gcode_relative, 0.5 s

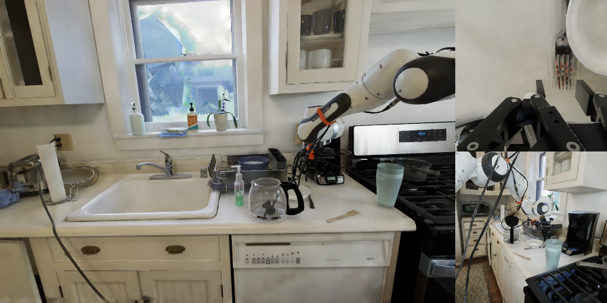R 731 -147 64, 7 -7 -99, 69 72 -1, 40. Camera 49 677 453, 85 -47 -23, -49 -87 -4

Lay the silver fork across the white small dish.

G91 G1 X0.2 Y0.4 Z-0.4 A0.1 B0.0 C0.0 S40.2
